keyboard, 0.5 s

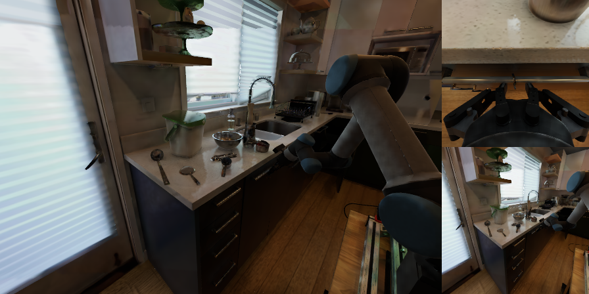R 314 517 918, -39 84 37, 68 0 73, 44. Camera 432, 1 37 93, 100 -2 0

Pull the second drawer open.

> d16 r61 s80 k5 e10 j6
